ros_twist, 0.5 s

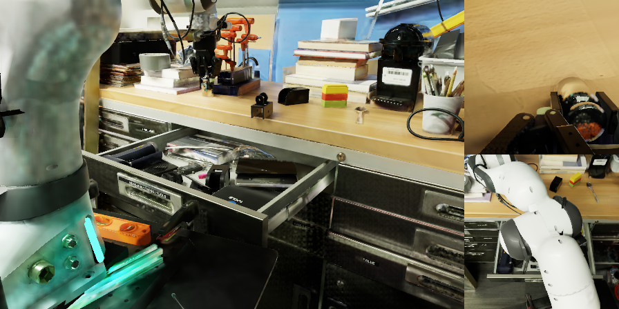R 759 150 379, 0 -3 -100, 39 92 -3, 39. Camera -294 -398 584, 86 37 -35, 40 -92 0

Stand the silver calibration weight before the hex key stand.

twist: {linear: {x: 0.001, y: 0.000, z: -0.001}, angular: {x: 0.01, y: -0.01, z: 0.00}}
gripper: {position: 0.000}
